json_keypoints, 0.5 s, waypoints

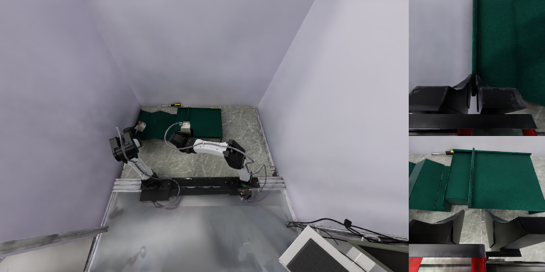R 312 97 174, 93 -1 -37, 0 -100 3, 49. L 399 544 60, 84 34 -42, -3 -75 -66, 9. Camera -173 5 965, 51 -3 -86, -2 -100 3
{"right": {"points": [200.4, 98.6, 217.8, 312.0, 131.5, 172.5, 311.9, 62.7, 174.5]}, "left": {"points": [298.2, 503.6, 110.8, 398.5, 533.8, 50.6, 399.3, 555.2, 69.4]}}

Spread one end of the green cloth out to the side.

{"right": {"points": [232.6, 122.1, 209.8, 339.1, 148.6, 152.2, 337.2, 86.9, 153.4]}, "left": {"points": [298.5, 503.8, 112.7, 399.3, 525.4, 45.5, 400.0, 565.9, 81.4]}}
